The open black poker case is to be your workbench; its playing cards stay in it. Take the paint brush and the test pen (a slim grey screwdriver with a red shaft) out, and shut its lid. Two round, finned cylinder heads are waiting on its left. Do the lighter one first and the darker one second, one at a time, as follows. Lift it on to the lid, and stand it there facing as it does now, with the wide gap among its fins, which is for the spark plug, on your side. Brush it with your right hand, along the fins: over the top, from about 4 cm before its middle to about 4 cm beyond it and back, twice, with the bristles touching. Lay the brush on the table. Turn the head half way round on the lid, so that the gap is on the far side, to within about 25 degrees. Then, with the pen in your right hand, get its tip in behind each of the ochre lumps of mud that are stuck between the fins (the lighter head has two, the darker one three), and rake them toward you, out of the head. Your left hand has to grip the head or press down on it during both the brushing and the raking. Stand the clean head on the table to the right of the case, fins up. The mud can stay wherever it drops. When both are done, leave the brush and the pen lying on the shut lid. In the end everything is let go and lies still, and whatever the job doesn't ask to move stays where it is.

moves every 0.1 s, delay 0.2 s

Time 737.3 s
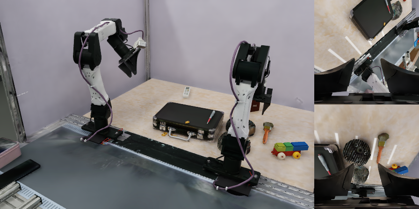C525 R613634525518592535590498457081 L472601558566574488536455418084

R520505480
R521506479500498499500
R521506480
R512512486
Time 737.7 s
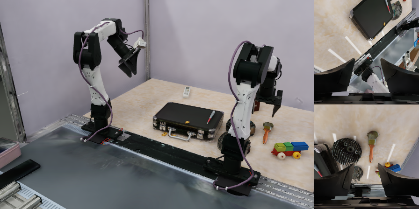C525 R620634520520592534590497456081 L472601558566574488536455418084

R504515493499498500500
R500519497
R501518498
R502519499
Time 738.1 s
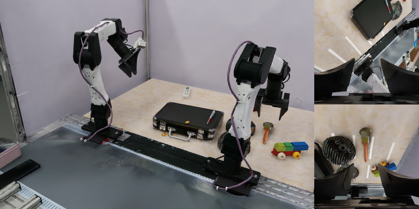C525 R624636515520592533590496456081 L472601558566574488536455418084

R502520498499499500500
R503520499
R503521498498499501500
R502520498
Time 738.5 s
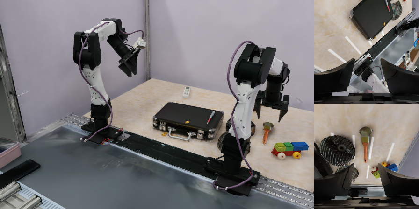C525 R624638515520592533590496456081 L472601558566574488536455418084

R502518497
R501515497
R501514497
R501513497
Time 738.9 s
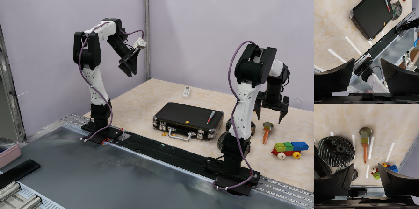C525 R625640516520592532590496457081 L472601558566574488536455418084

R501513497
R500512497
R500508499
R500503500
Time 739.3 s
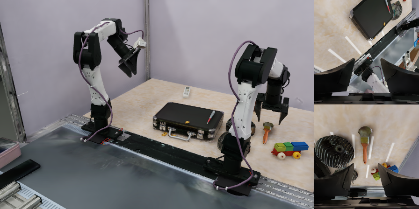C525 R625642515519593531590496457081 L472601558566574488536455418084

hold
hold
hold
hold
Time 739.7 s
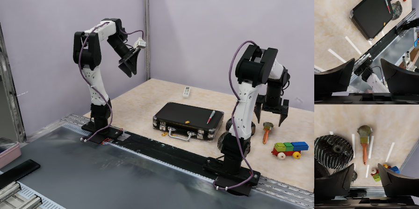C525 R625643515519593532590496457081 L472601558566574488536455418084

hold
R499510499498501502460
R498521499496501504460
R498530499494501505463
R497532499494501506489
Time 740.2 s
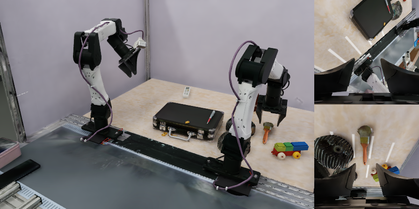C525 R625644515519593531590496457043 L472601558566574488536455418084

R498525500495501504494
R499518501497501503500
R500513502
R500512502498501502500
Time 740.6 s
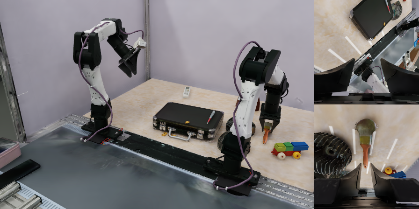C525 R624654514513596525590499457032 L472601558566574488536455418084

R499510501
R499510501
R500509501499501502500
R500509502498501502500
